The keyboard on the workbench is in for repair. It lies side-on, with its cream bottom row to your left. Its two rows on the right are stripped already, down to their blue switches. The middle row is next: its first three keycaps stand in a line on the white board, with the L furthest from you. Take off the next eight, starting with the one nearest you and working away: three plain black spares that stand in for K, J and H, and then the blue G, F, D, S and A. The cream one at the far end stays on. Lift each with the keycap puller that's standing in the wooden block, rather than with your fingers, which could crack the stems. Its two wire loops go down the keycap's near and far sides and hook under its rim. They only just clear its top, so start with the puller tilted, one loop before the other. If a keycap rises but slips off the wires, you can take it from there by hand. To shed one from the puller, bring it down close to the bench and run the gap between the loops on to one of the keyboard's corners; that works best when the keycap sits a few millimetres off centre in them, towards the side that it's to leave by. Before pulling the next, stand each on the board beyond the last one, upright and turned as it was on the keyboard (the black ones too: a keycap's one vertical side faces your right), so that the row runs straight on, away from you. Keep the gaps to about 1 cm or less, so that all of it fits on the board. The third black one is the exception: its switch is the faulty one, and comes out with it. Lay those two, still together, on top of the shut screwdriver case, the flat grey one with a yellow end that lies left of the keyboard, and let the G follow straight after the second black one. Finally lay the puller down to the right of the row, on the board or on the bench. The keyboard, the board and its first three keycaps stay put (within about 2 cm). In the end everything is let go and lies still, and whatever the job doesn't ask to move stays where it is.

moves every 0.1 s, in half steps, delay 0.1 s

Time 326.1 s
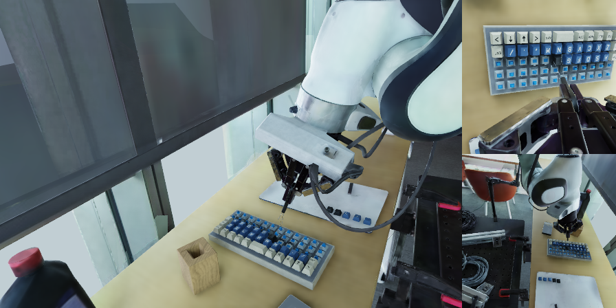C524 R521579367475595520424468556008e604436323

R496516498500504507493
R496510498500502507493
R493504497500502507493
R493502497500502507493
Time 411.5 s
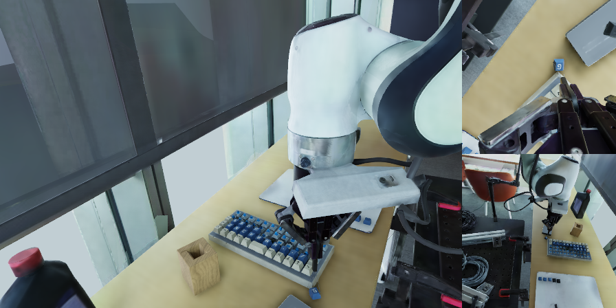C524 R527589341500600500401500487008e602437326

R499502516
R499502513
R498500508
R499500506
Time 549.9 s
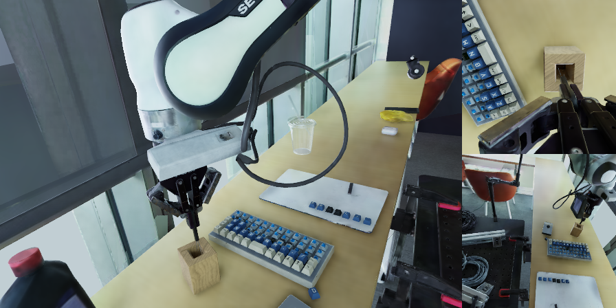C524 R475580355502600500414502449008e581465334

R493522500
R492522498
R492520498
R493522500
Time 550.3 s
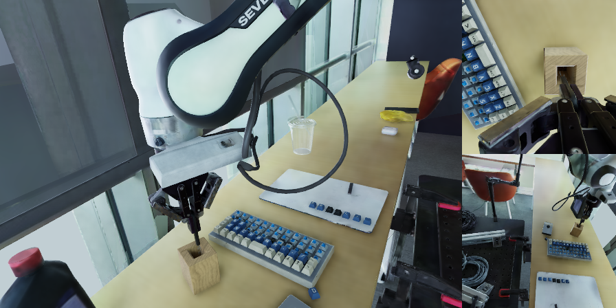C524 R475583355502600500414502449008e580466334

R493522500
R493520500
R491520501
R491522501
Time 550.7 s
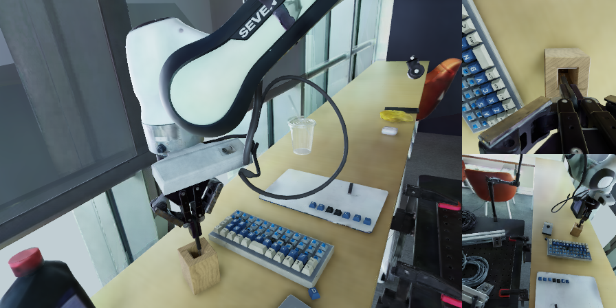C524 R476585355502600500414502449008e580467334

R490520500
R490516500
R490510500
R491506501
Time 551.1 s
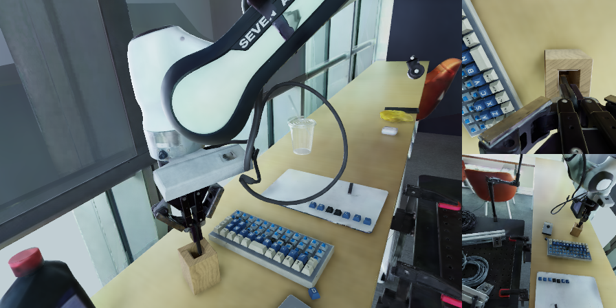C524 R476587355502600500414502449008e579469334

R491502501
R494502502
hold
hold
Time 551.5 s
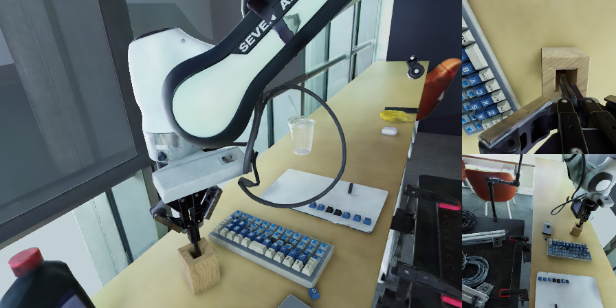C524 R474588355501600500414501449008e579469334

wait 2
R504500499
R504500499
R504500499
R504500499
R503498498
R504498499
R504498499
R504498499
R504498499
R504498499
R504498499
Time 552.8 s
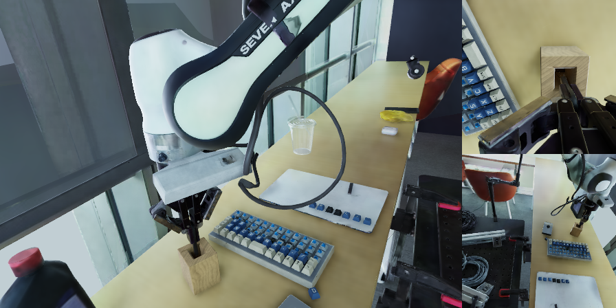C524 R474588355500600500415500448008e579469334

hold
hold
hold
hold
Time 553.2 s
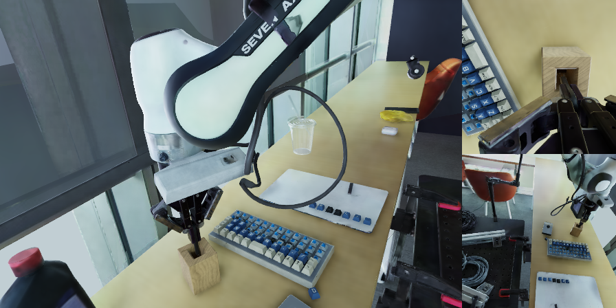C524 R475588355500600500415500448008e579469334

R499498498498500501525
R499498498498500501525
R502484492498500501524
R505470487498500501515
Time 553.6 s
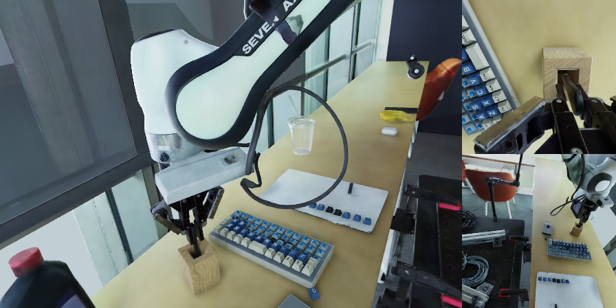C524 R475588355500600500415501448026e580468334

R512444472498500501507
R521422459
R544426451497504499500
R566436448499510498500
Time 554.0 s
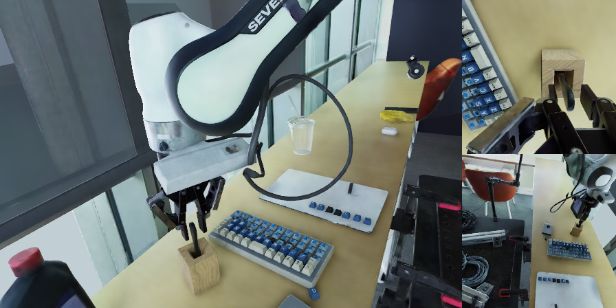C524 R476580351499600500415500447032e582462332

R587474457499518498500
R596506466497522499500
R598528474497524499500
R599540481498526501500
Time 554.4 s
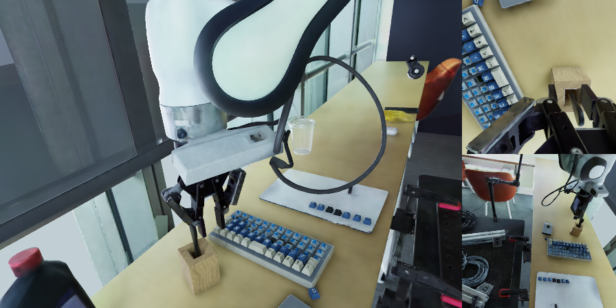C524 R486578346501600501413501451032e588453330

R594540485498528501500
R589536485498528501500
R586532485499528503500
R584528484499528503500
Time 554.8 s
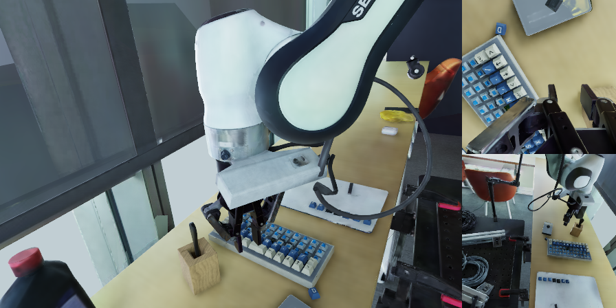C524 R501586345501600500408501460032e592448329

R582528482499526503500
R580528482499526503500
R580530482499526503500
R575530483499526503500
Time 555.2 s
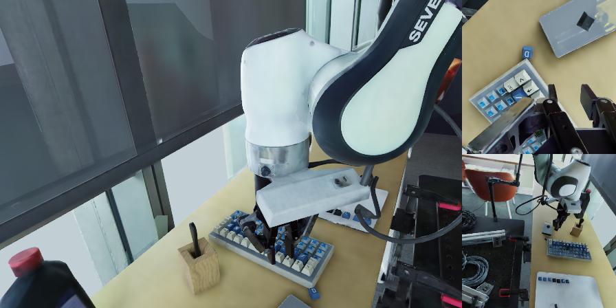C524 R515592343501600500405501470032e595445328

R549518486499520503500
R532520490499518503500
R519522492499516503500
R513526494499514503500
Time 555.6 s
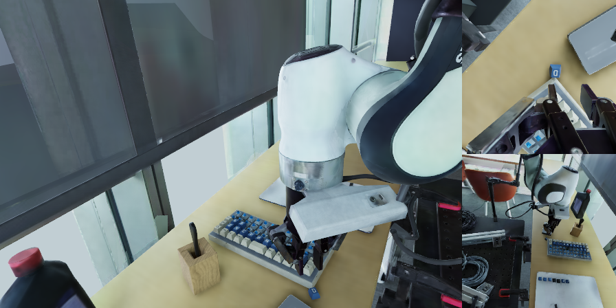C524 R526598341501600500402501478032e596443328

R508528494499514503500
R498524497499512503500
R489526498499510503500
R482528498501508502500
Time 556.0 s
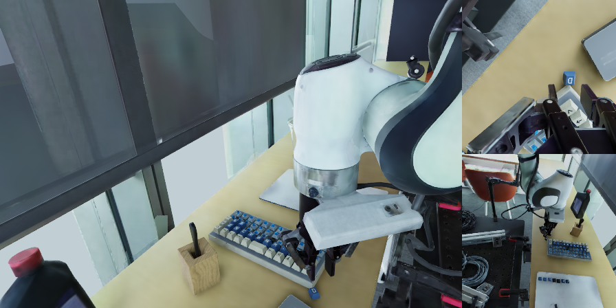C524 R530601341501600500402501481032e595443328

R477528499501506502500
R476530500501506502500
R473530499499506503500
R472532502499506503500
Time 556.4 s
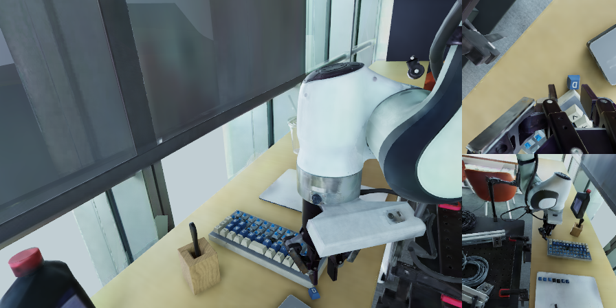C524 R531603340501600500402501481032e594445328

R472526502499506503500
R470522501501506502500
R470516501500506500500
R468512503501506502500
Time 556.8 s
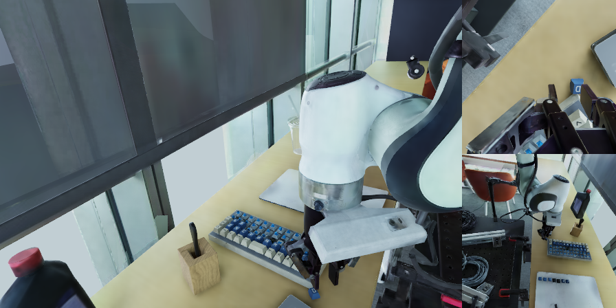C524 R531605340501600500402501481032e593446328

R468510503499506503500
R468510503499506503500
R470510501
R477510501
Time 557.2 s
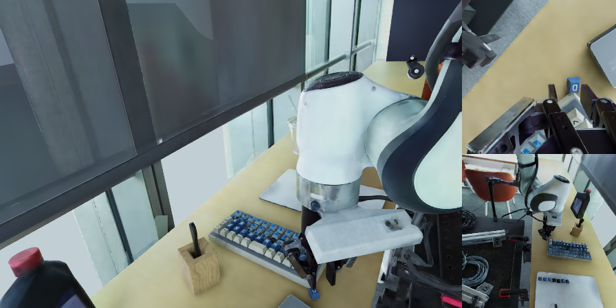C524 R529606341500600500402500483032e592447328

R487508499
R494504499
hold
R503496501
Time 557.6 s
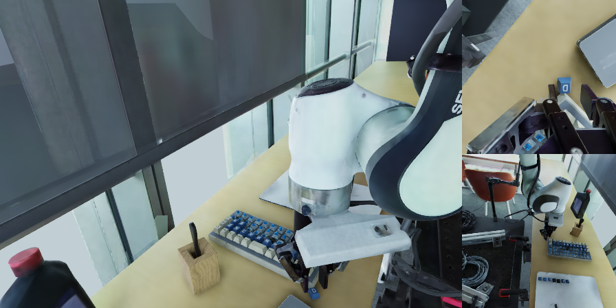C524 R527607340499600500401499484032e591449328

R504494499
R504494499
R504494499
R504494499
R504494499
R504494499
R504494499
R504494499
R504496499
R506498498
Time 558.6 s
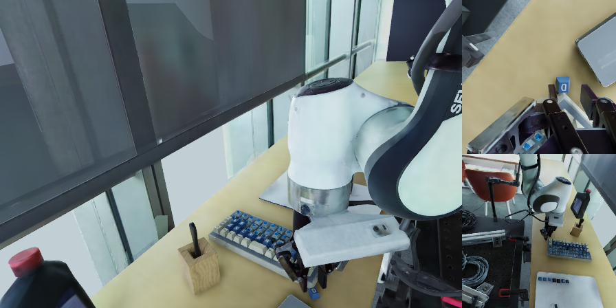C524 R526607341499600500401499484032e591449328

R506498498
R506498498
R504498499
hold
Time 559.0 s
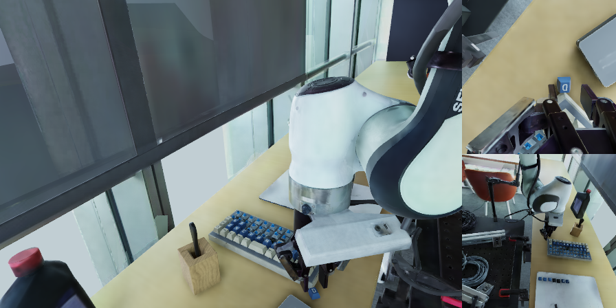C524 R527607340499600500401499484032e591448328

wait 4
R500508500
R500514500
R499516498
R499522498
R499528498
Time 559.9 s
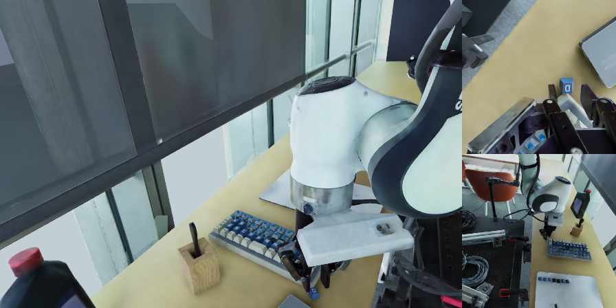C524 R528607340500600500401500484032e591448328

R497532499
R494528499
R491524501
R488520501
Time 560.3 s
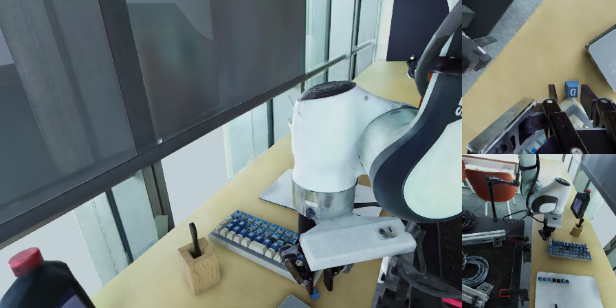C524 R529608340501600499401501484032e590449328

R486518500
R486518500
R486518500
R484516501
R487514502
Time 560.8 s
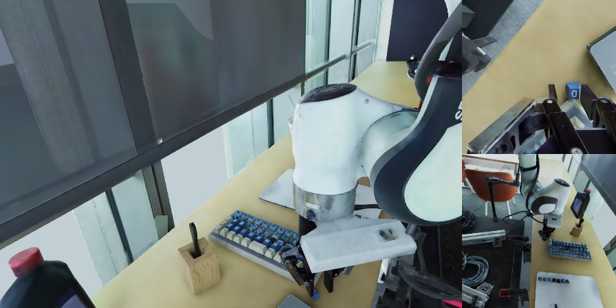C524 R529609340501600499401501484032e590450328

R488508501
R493504500
R496498501
hold
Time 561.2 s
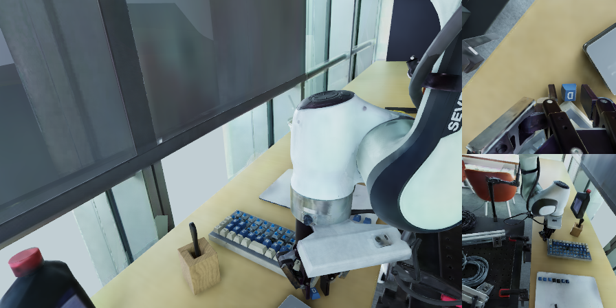C524 R527611340500600500401500484032e588451328

R502496499
R503496498
R504496499
R504496499
R504496499
R504496499
R504496499
R504496499
R504496499
R504496499
R504496499
R504496499
R504498499
R503498501501500497468
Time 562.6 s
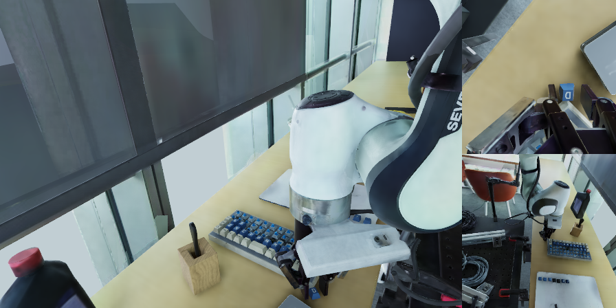C524 R527611340499600500401499483032e588451328

R503498501501500497468
R501498502501500497470
R504500502501500497480
R502500503502500499486
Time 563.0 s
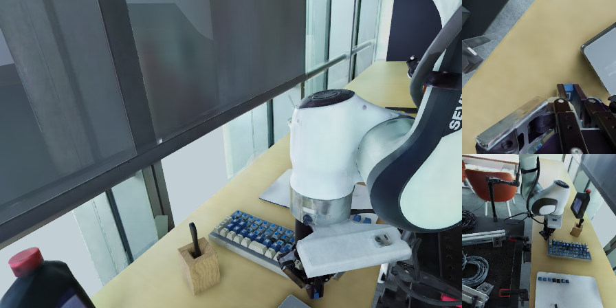C524 R527611340500600500401500483014e589451328

R502500503500500500486
R501500502500500500486
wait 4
R500484500
R500468500
R501442497
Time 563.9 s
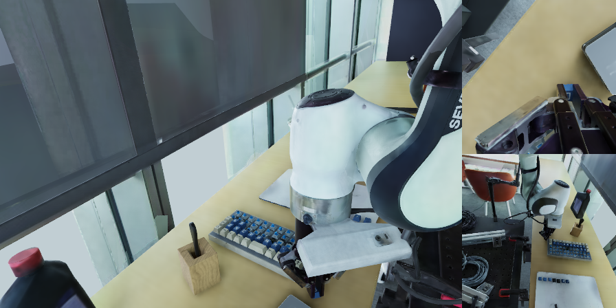C524 R527610340500600500401500483014e590449328

R502422496
R504424524500510500490
R508432550500518500490
R511454555500520500490
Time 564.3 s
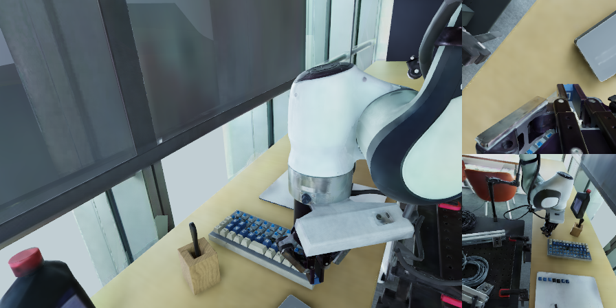C524 R527601341500600500401500485014e594445327

R514478570498526501490
R514496578498530501490
R514506587498532501490
R508508565498524501490
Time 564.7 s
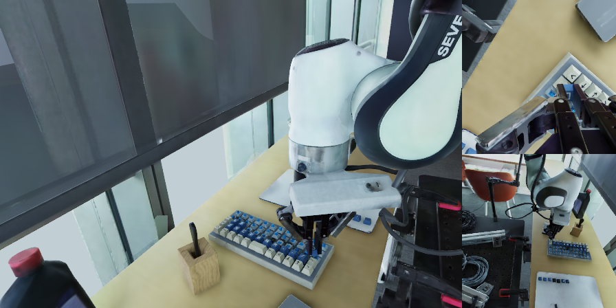C524 R530596354500600500400500498014e598442330

R502508567498524501490
R498508572498528501490
R495510585498532501490
R491510569500524500490
